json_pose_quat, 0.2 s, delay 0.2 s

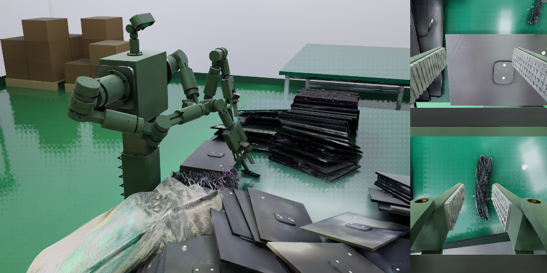R 512 118 60, 35 28 -89, -35 -85 -40, 36. L 379 315 213, 21 0 -98, 0 -100 0, 82. Camera 944 -1676 871, -32 88 -34, 94 34 0
{"right": {"position": [0.512, 0.118, 0.060], "rotation": [0.178, -0.950, 0.212, -0.145], "gripper": 0.036}, "left": {"position": [0.379, 0.315, 0.213], "rotation": [0.001, -0.995, -0.002, -0.104], "gripper": 0.082}}

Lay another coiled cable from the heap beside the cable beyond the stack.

{"right": {"position": [0.488, 0.092, 0.133], "gripper": 0.046}, "left": {"gripper": 0.085}}
